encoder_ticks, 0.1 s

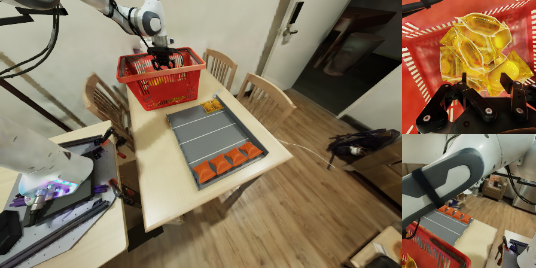R joints 32 41 4 -83 -3 118 -28, 565 409 162, -8 -5 -100, -91 40 5, 67. Camera 385 -421 575, 29 53 -80, 88 -48 -1
2415,2516,2099,1109,2013,3395,1732,67

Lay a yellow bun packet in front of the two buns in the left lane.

2441,2483,2089,1042,1892,3429,1602,67
